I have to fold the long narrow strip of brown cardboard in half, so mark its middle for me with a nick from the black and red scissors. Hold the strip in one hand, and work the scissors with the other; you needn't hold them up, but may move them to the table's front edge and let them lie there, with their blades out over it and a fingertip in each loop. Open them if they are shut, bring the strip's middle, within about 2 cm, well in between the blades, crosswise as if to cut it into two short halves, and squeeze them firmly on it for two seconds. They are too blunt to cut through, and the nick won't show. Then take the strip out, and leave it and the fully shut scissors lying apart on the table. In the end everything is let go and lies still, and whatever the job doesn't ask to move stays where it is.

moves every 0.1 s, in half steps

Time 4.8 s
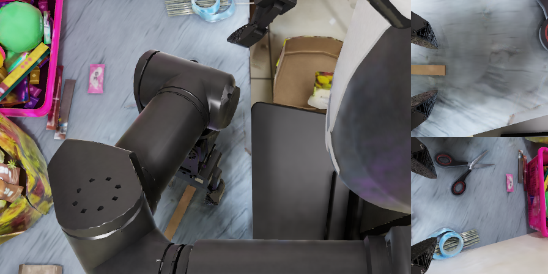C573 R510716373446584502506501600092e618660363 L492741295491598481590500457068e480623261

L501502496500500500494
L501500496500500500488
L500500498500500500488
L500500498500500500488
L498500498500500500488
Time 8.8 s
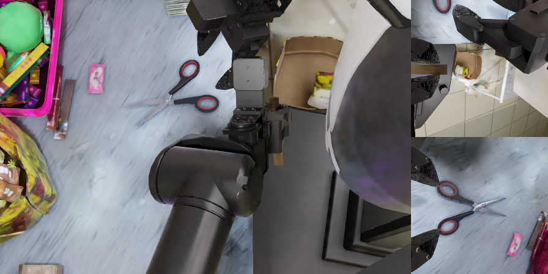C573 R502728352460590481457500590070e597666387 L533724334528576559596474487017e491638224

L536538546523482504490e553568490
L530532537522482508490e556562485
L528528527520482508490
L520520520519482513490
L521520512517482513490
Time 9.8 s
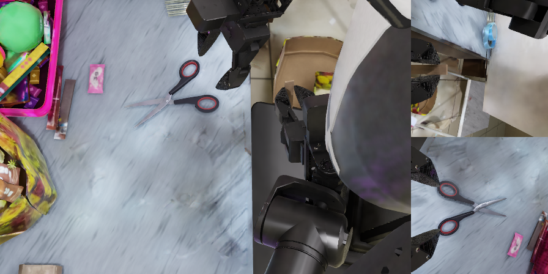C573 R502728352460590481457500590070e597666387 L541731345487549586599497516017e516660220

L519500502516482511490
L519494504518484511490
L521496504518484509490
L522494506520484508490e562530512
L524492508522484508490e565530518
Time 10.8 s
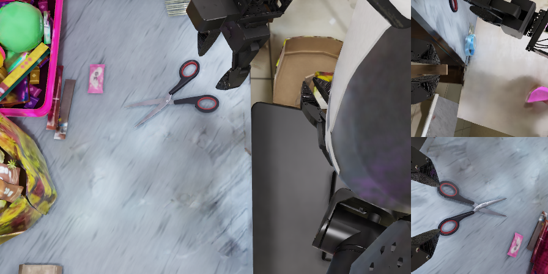C573 R502728352460590481457500590070e597666387 L550728348463521590592499538016e537671227

L495496505
L495496505
L497496505
L498498502
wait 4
R489528496
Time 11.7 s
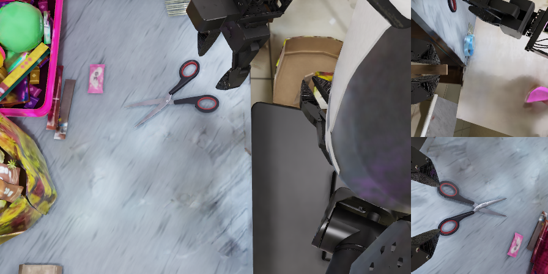C573 R501729352460590481457500590070e597666387 L549727348463521591592500538016e537671227

R478558492
R480562492
R482550491
R484534493
R489524494
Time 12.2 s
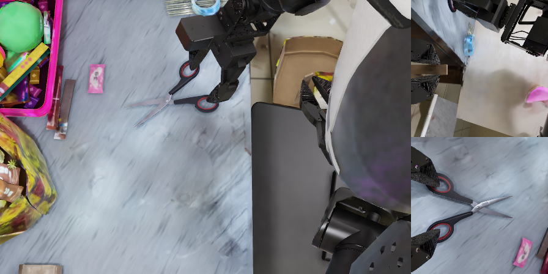C573 R497742350461590482457500590070e594668384 L549727348463521591592500538016e537671227

R491510496
R495502497
R496498499
hold
hold
R500490500498500500460
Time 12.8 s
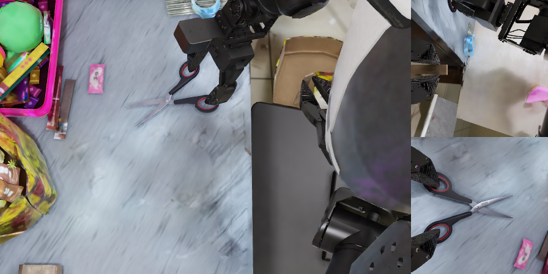C573 R496742350461590481457500590066e594668384 L549727348463521591592500538016e537671227

R504484501498500500460
R505486503500500500460
R504494501500500500460
R497486482498498502468
R491476465497496505482
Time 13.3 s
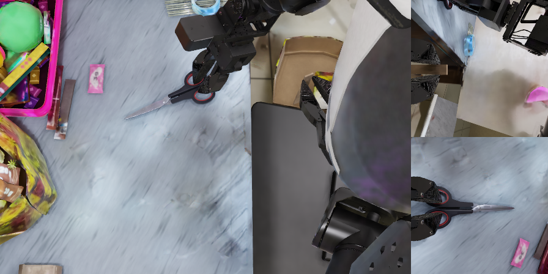C573 R497739348460590481456500590014e593669384 L549727348463521591592500538016e537671227

R475470425495490507486
R464470399494486509486
R457474376492482510486
R457480374495482507490
R452484371494482503490
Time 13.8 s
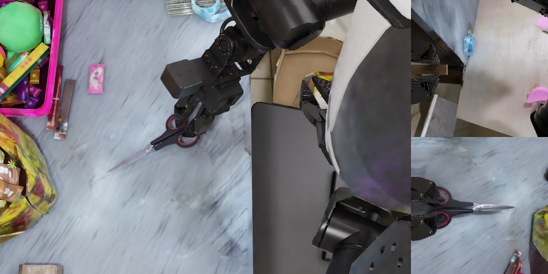C573 R488734321458586471445501584014e580672375 L549727348463521591592500538016e537671227

R448486372494480499490
R447490374497478494490
R446490372496474491490
R447490384497466484490e342468464
R448492402500458478490
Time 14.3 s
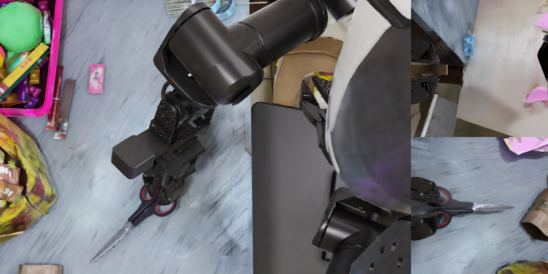C573 R477733289477588459427512567014e550670363 L549727348463521591592500538016e537671227

R453490446504454479490
R466490472503452483490
R481496506503452485490
R490496520504450487490
R497498535504450491490
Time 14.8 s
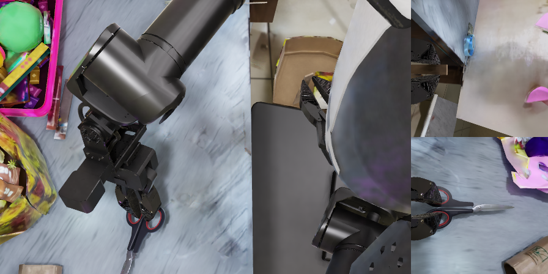C573 R473731283512589455408526528013e520651365 L549727348463521591592500538016e537671227

R504500540503448493490e447434521
R511502545499448496490e461448522
R512502549500448498490
R516504550498450498490
R517502548496450501490
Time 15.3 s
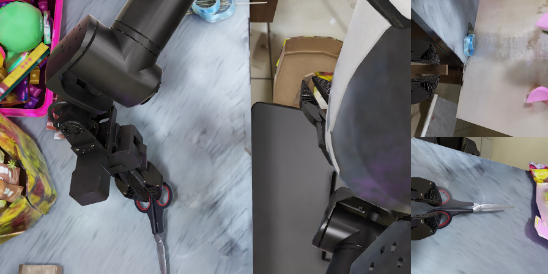C573 R478730292535587464406529480013e511640369 L549727348463521591592500538016e537671227

R520504549496450501490
R521502547496448501490
R523504546494450503490
R523504546493450504490
R526506548492450502490
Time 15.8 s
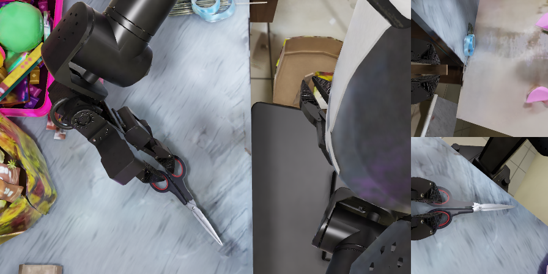C573 R484731303547586478427524436013e510638371 L549727348463521591592500538016e537671227

R525506546493450504490
R527506544493450504490
R527506542493450504490e505508495
R527508542493450504490e505510493
R531508535488450502490
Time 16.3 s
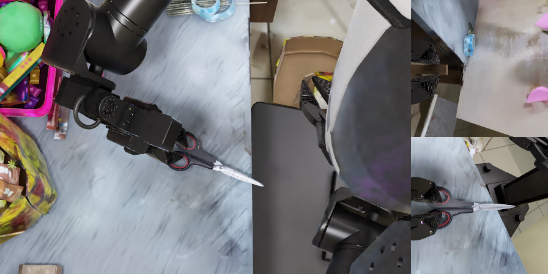C573 R491732315550586494464515408013e511639370 L549727348463521591592500538017e537671227

R530510537488450502490
R530512541493450504490
R532514539493450504490
R533512534491450504490
R529516535491452504490
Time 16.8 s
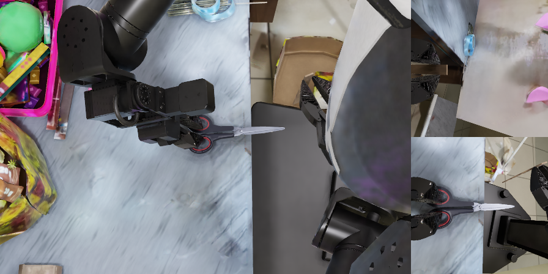C573 R499735325546588509510505401013e511639369 L549727348463521591592500538017e537671227

R531518535491452504490
R526518528492462502490
R522514516494472501490
R514516509496482501490
R513516504496488499490e511516492
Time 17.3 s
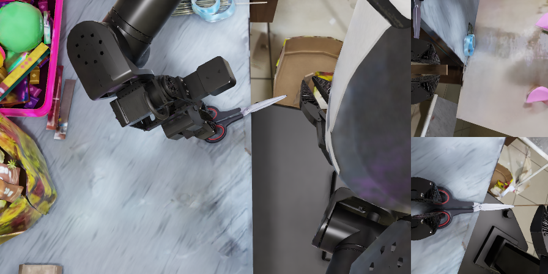C573 R504740331541590517537500407013e511640368 L549727348463521591592500538017e537671227

R507510503e509514496
R506504497
R504502497
R504502499
R504502499
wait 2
R504506499500500500540
R506510501500500500540
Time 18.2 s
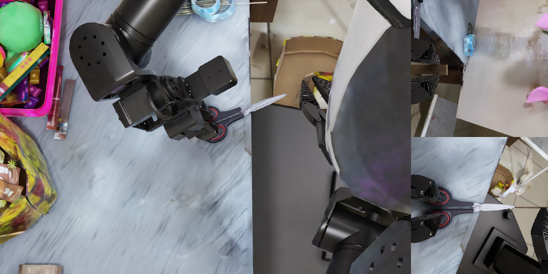C573 R505741331540590517538500408028e512642368 L549727348463521591592500538017e537671227

R506510501500500500540
R502508502500500500540
R504510501500500500531
R506510499500500500520
R504506497500500500508
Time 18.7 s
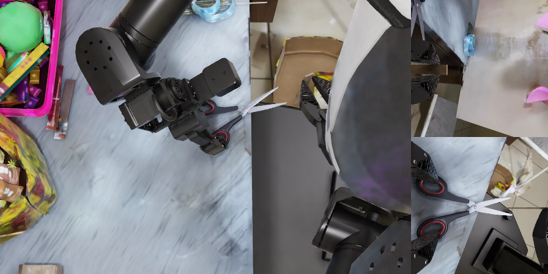C573 R506744332540590517539500408080e513643367 L549727348463521591592500538017e537671227

R502502498
hold
hold
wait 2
L469500490
L439498477
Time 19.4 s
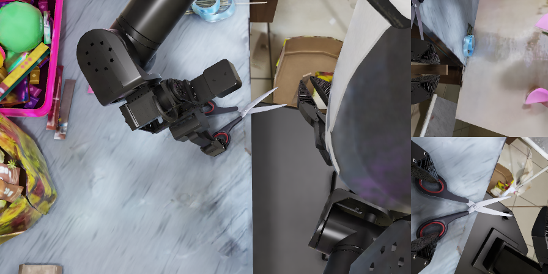C573 R507744331540590517538500408080e513643367 L546727348463520591593499538017e536670226

L418500467
L420500469
L440500475
L458500482
L482500491e502494487
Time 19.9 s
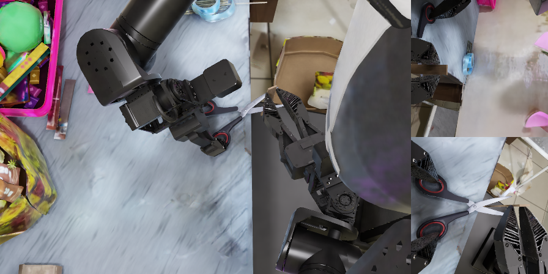C573 R507744331540590517538500408080e513643367 L531727342463520591593500538017e529666220

L493500495e508498490
L502502498
L504502497
L504502497
L504502497
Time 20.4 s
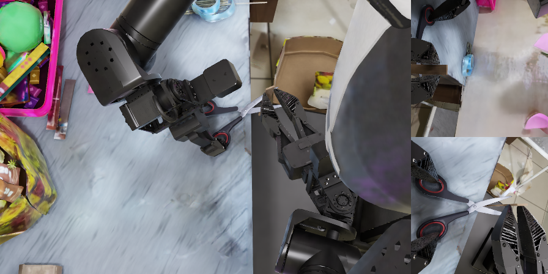C573 R507744331540590517538500408080e513643367 L531727342463520591592500538017e530666219

hold
hold
hold
hold
R496492499500500500460
R491482496500500500460
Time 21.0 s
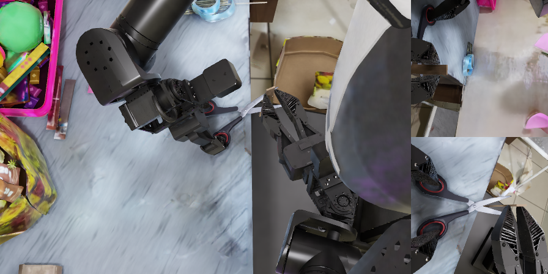C573 R506743331541590517538500408064e513643367 L531727342463520591592500538017e530666219

R491484498500500500460
R494492501500500500460
R498498502500500500460
R498500502500500500466
R500502502500500500470
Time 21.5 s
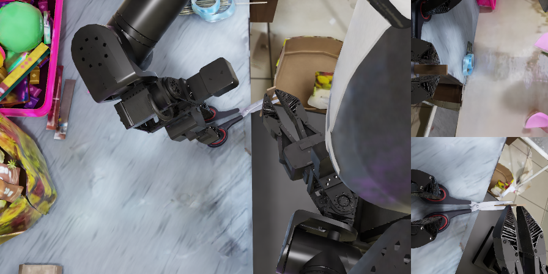C573 R505741330541590516538500407028e512642368 L531727342463520591593500538017e530666219

R500502502500500500472
R501500504500498500472
R501500504500500500473
R500502502
hold
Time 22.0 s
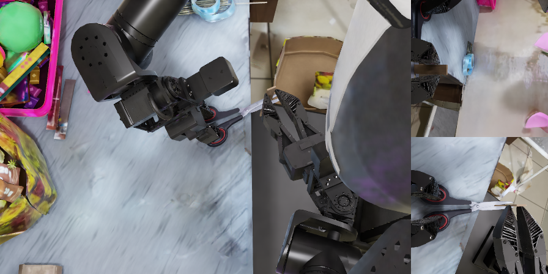C573 R505741330541590516538499407027e512642368 L531727342463520591593500538017e530666219

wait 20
R500502502500500500540
R500502502500500500540
R504504501500500500540
R504506499500500500522
R504508499500500500509
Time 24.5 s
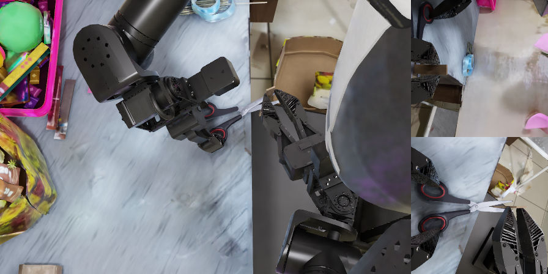C573 R506742331540590517538500408070e513642368 L531727342463520590592500538016e530666219

R504508499
R504504497
R501500496
R499500496 L527500511
R501500496 L553500522
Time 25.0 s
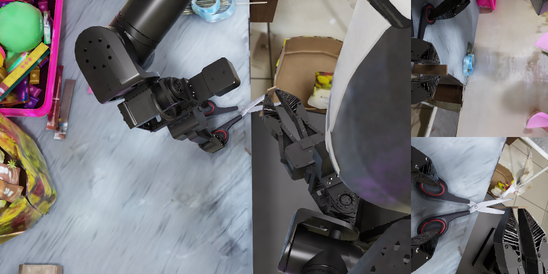C573 R506743331540590517538500408071e513643368 L533727342462521590592501539016e531666220

R501498496 L578498532
L582500533
L551500521
L520498508
hold
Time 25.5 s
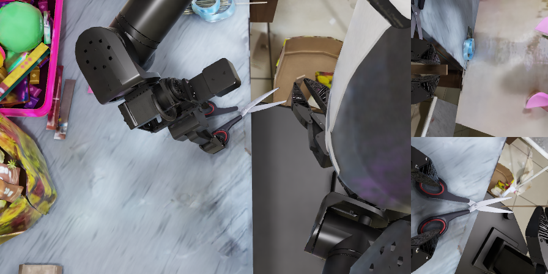C573 R506743331540590517538500408071e513643368 L545727347463521591593499538016e536670225

hold
hold
R496492499500500500460 L510508520496508491490
R491484498500500500460 L522518540494516479490
R492488500500500500460 L516510548490522471490
R496496501500500500460 L508510543485526466490
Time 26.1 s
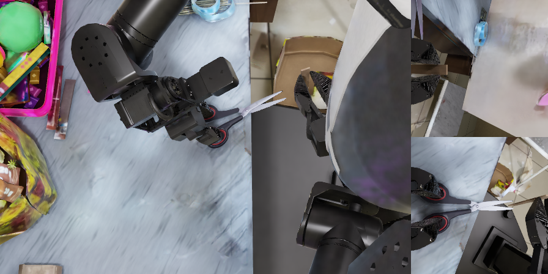C573 R505741330541590516538499407026e512642368 L550732354480533592595485526016e532669226

R498500500500500500467 L497502527484524471490
R498500502500498500480 L491502514481522475490
R489492496500510500482 L490498502479522476490
R478482490500520500482 L483492495477522478490e448472494
R458484484500534500482 L478488482476520482490e447470492
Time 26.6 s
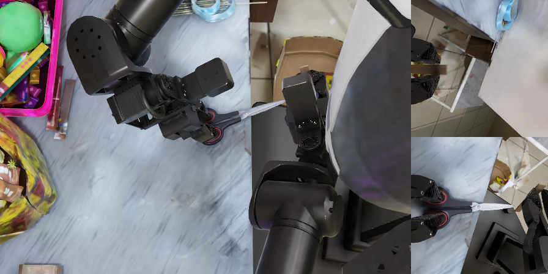C573 R503739329543590512528499404018e512641368 L550734354510554583593465512016e517663226

R444488474500546500490 L475484474475518487490
R439492471500552502490 L472484461471518489490
R439494469500552502490 L470482451470518492490
R441498471500552500490 L464482440467518498490
R444502472500552500490 L458482431465518501490
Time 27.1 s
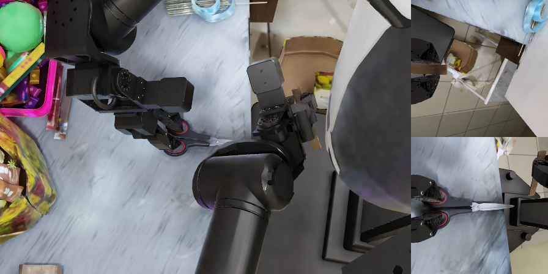C573 R487738322543590492481500402018e511640367 L545732339529575560591459508016e502653227

R459506476498540500490 L454478419464518505490
R470510481498530500490 L446482411463516509490e464462503
R482516489500522498490 L442482403463516511490e470468504
R490516490500514498490 L439484398462514514490
R497510494500506500490 L430490393461516520490
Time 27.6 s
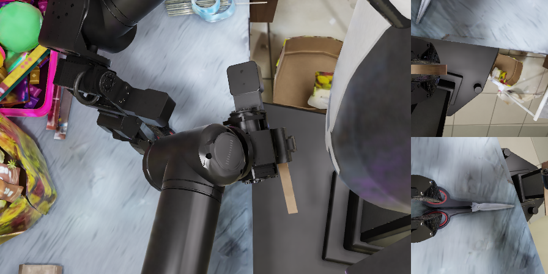C573 R481741319540590483461501408018e512641364 L532729312528593524595469507016e492642229

R499504496 L427498390460516522490
L427506390462516524490
L423514389462516526490
L423530399464514525490
L426542413468512525490
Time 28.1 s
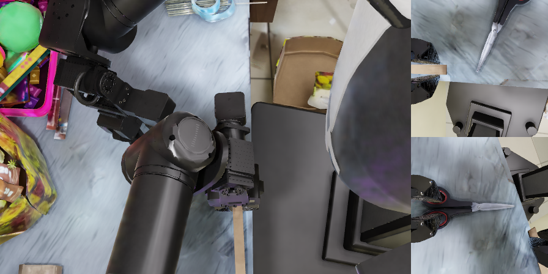C573 R481741318540590483460500408018e512641364 L513733285507599489600493501016e486634233

L448542441477508517490
L468540463485506509490e489490527
L485532485495504505490e490488522
L490524492
L499512496
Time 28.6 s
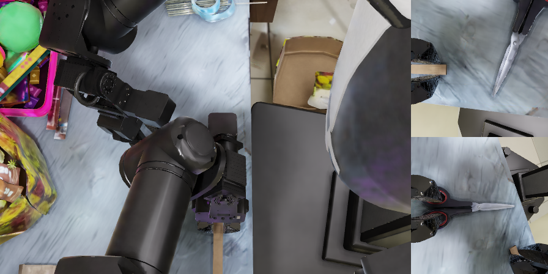C573 R481741318540590483460500408018e512641364 L506741278499598480600500497016e485633237

L502504500
hold
hold
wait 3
R500498500500500498514 L502500502498500500524
R500498502500500498512 L502498502498500500524
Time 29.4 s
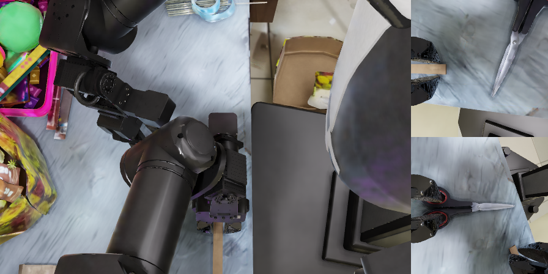C573 R481741318540590483460500408022e512641364 L506741278499598480600500497026e484633238

R494490503500500500510 L500488502500500500519
R493482504 L498480502500500500508e485472509
R483466505 L495466507e480460512
R477456509 L491454508
R471444510 L492444512
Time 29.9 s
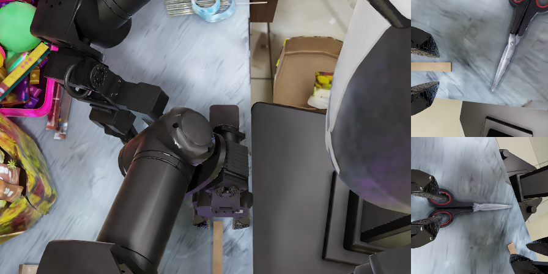C573 R478734319540590483460501408029e511639368 L507734279500598479600499498039e482627240

R470438512 L494436513
R479460508 L492460512
R490486502 L491486506
L496496501
L496498501
L496498501
L496498501
L496498501
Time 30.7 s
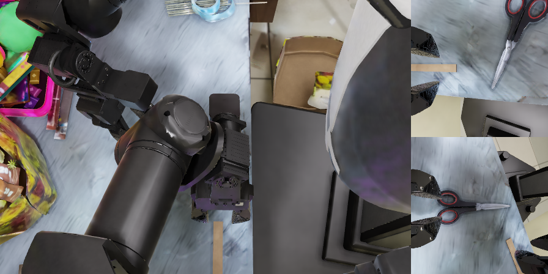C573 R475728320540590483460500408029e510637371 L506727281499598479600500497039e480623240

hold
hold
hold
hold
hold
